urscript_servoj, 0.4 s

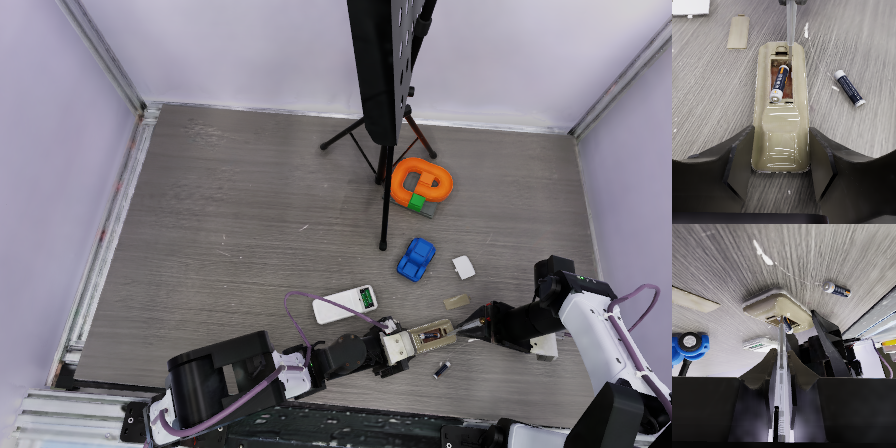R joints -12 88 50 -66 -24 84, 207 -244 70, -12 44 -89, -98 11 19, 10. L joints -66 119 40 63 3 1, 182 -138 18, 33 -90 -28, -94 -34 0, 49. Camera 61 6 892, 40 2 -92, 7 -100 1
servoj([-0.2130, 1.5383, 0.8781, -1.1433, -0.4219, 1.4628]) # right
rq_move(226) # right
servoj([-1.1593, 2.0819, 0.6976, 1.1042, 0.0536, 0.0233]) # left
rq_move(112) # left

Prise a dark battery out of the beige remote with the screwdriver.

servoj([-0.2472, 1.5183, 0.9340, -1.2428, -0.4439, 1.4301]) # right
rq_move(255) # right
servoj([-1.1607, 2.0813, 0.6998, 1.0830, 0.0455, 0.0152]) # left
rq_move(232) # left
